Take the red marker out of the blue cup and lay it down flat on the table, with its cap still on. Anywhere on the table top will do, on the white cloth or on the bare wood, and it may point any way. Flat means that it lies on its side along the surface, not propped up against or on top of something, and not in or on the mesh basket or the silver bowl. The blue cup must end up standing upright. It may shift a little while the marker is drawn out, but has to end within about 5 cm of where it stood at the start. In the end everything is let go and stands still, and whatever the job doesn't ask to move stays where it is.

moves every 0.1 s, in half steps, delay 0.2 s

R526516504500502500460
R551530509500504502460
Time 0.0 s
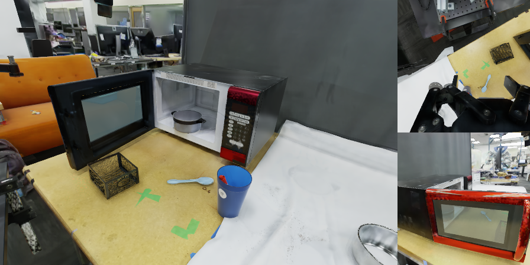C526 R468497336493599486462510592089e383404272

R573542512500506502460
R591550512501508504460
R602554513501508504463
R602552513501508504473
R602552515501506504483
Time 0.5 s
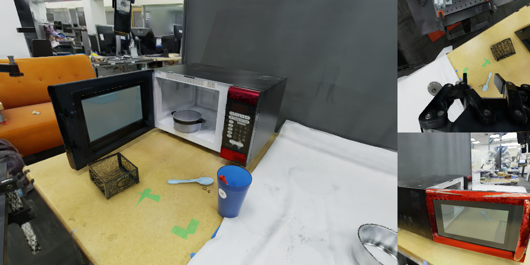C526 R476504338491599488465509593047e390404277

R602552515501506504493
R598550516501504504500
R598552516501504504500
R598554516503504505500
R596554516503506505500
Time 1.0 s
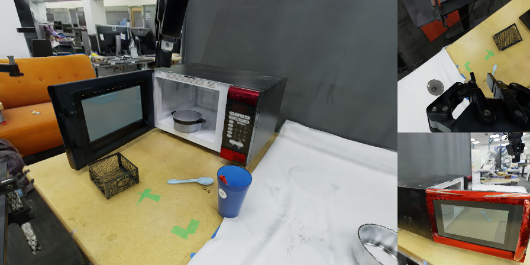C526 R491514340488599488470508595029e405406286

R597556518503506505500
R595560521506508507500
R591560522506508507500
R591562520506508507500
R591566520506508507500
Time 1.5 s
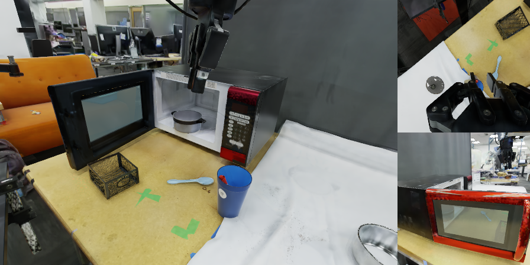C526 R505524342485598488475508597029e419411294

R589564520507508504500
R587570521508510506500
R585572519508510506500
R582572518506510507500
R576578519506512507500
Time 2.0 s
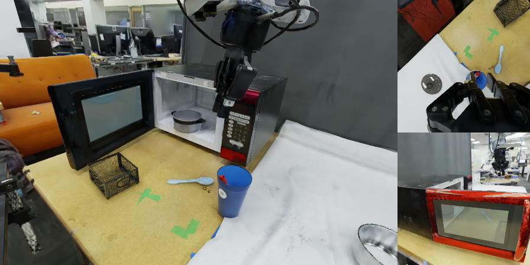C526 R519537344481598491483505598029e434422301

R570582518506514507500
R561580516506514509500
R550560513506512507500
R538552512505512505500
R525544511503512505500
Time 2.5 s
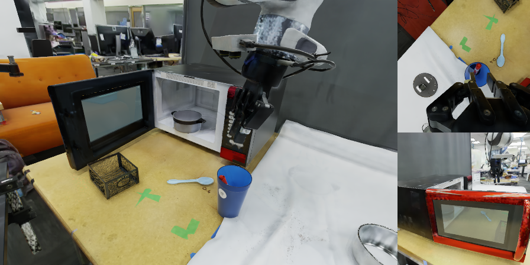C526 R528550346477597494488503599029e444431304

R516538508503512505500
R512534507503512503500
R512530506503512503500
R512526506503512503500
R514522505504510501500
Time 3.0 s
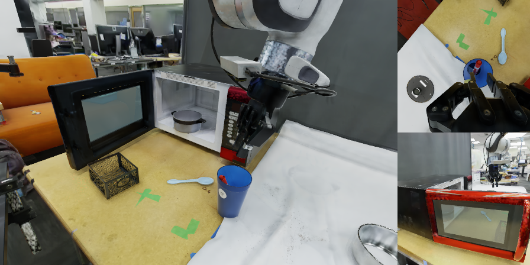C526 R529558347474596496493502600029e449438306

R514520505504510501500
R514520505504510501500
R512518506502510501500
R512514506502508501500
R512510506502506501500
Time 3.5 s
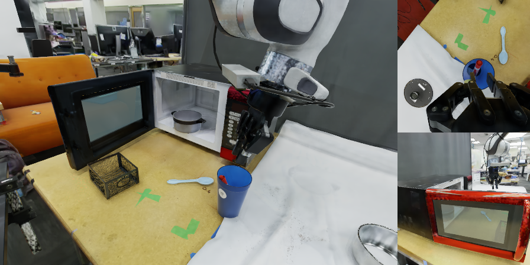C526 R530561347473596498496501600029e451440306

R512506506504506499500
R510502506504506499500
R509500504504506499500
R507500504
R507500503
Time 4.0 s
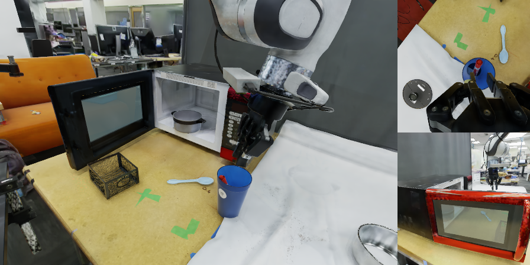C526 R530562347473596498497501600029e452441306

R505502503
R503502503
R501502504
hold
hold
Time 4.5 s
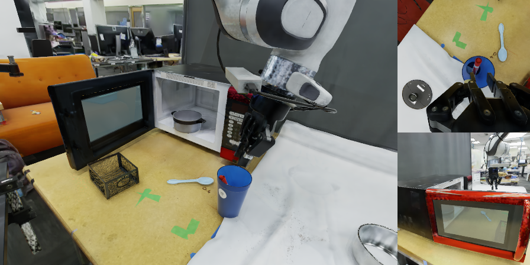C526 R531562347473596500499500600029e452441306

hold
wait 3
R494524499498506500500
R486548501498514500500
R480568503500516500500
R476576502500512500500
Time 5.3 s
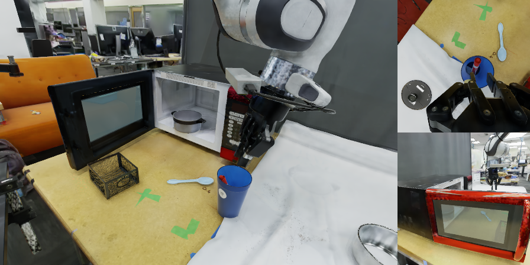C526 R531564348473596500502500600029e453442306

R475560498500508502500
R477546497
R479534497
R481528496
R481522496
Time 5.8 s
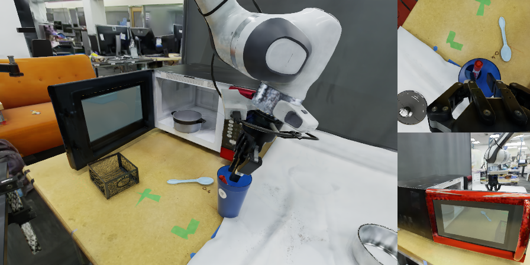C526 R529576349472596502507500600029e455446307

R483520496
R483518496
R482518494
R482518494
R482518494
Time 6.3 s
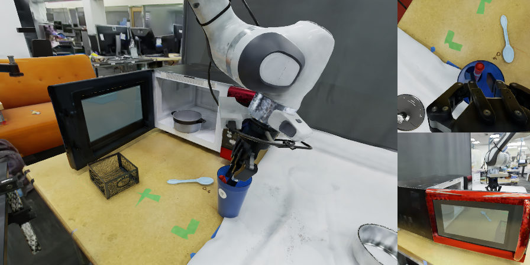C526 R528580349472596503508499600029e456448308

R485514495
R485508495
R486502495
R486500495
R488498494
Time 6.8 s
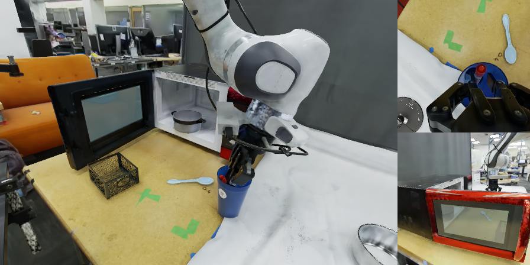C526 R527582349472596503508499600029e456449308

R486498495
R488498494
R489496496
R491492498
R493492497
R496492499
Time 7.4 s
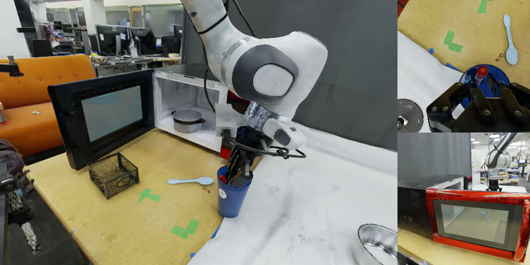C526 R526583348472596503508500600029e456449308

R498494500
R500496500
hold
hold
R503502497
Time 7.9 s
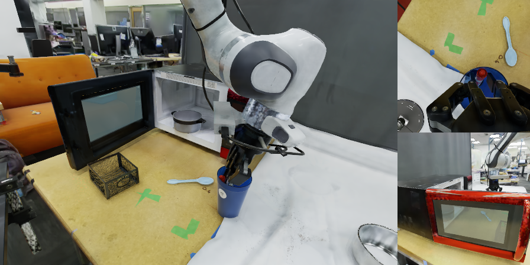C526 R525582349472596503508500600029e455448308

R503502497
R503502497
R503502497
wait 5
R500502502500498500471
R500502502500498500471
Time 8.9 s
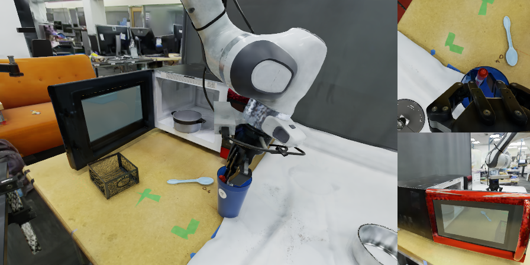C526 R525582348472596502508500600029e455447308

R500502500500500500473
R502502500500500500484
R502502500500500500484
R502502500500500500484
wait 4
R500486502
R500470502
R496434501
R492400502
R482360500
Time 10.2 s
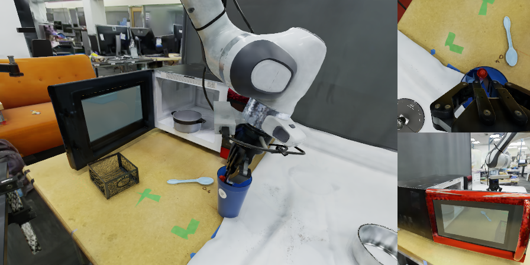C526 R526581348473596503507499600016e454446308

R468332495
R461318491
R460364487495502503490
R461368482495502503490
R465416482493504504490
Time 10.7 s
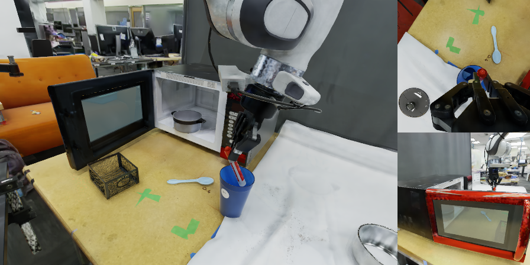C526 R527556351474596505505497600016e448436305

R471450480493504504490
R475476481490504502490
R477490483490504502490
R479492482490504502490
R484490483492504502490
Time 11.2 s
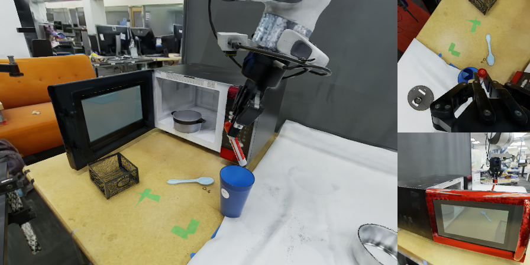C526 R524547350473596505505497600016e443429303

R487488487492504502490
R489486490
R494490493
R498494499
hold
